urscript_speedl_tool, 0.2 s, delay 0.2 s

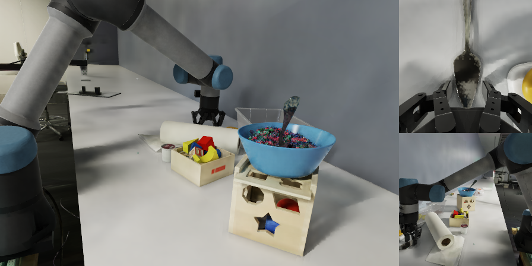R 47 332 1040, -2 100 7, 97 0 23, 47. Camera 350, 2 31 95, 100 -5 0

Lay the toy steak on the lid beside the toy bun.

speedl(in_tool([-0.063, 0.035, -0.197, 0.00, 0.00, 0.00]), a=5)
rq_move(113)
